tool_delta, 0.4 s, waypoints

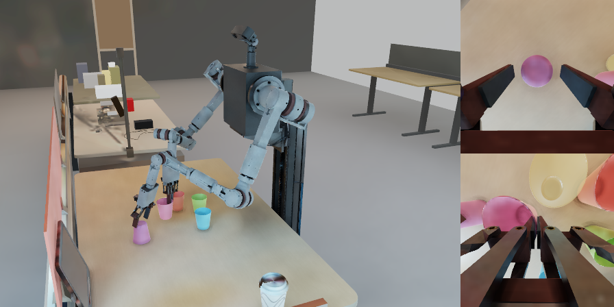R -278 855 1681, -7 99 -10, 55 13 82, 3. L -384 866 1523, -30 94 14, 40 -1 92, 71. Base. Head 0 50. Camera 956, 0 34 94, 100 0 0

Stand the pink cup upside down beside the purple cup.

R500495481500500500497 L509500480500501500501 E500499
